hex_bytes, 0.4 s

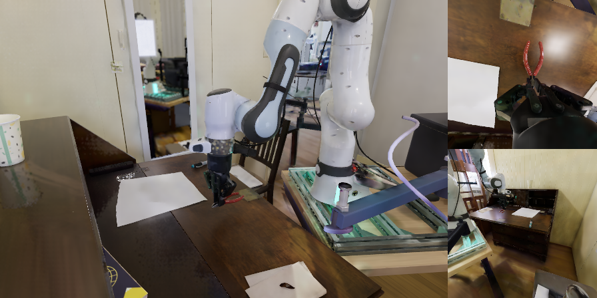R -16 485 741, -2 100 -5, 65 -3 -76, 15. Camera 541, 0 38 92, 100 0 0

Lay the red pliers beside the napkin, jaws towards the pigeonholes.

5C2CB28588097FF6F9FFF
